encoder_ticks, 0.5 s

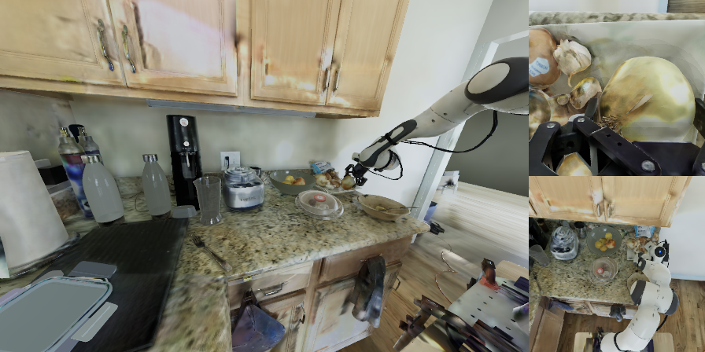R joints -35 41 17 -104 -2 171 -108, 723 -243 63, 48 -4 -88, -88 6 -48, 88. Camera 83 654 392, 87 -38 -31, -38 -92 4
1646,2513,2243,870,2020,3990,814,88

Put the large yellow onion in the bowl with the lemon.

1642,2511,2246,865,2018,3993,814,84
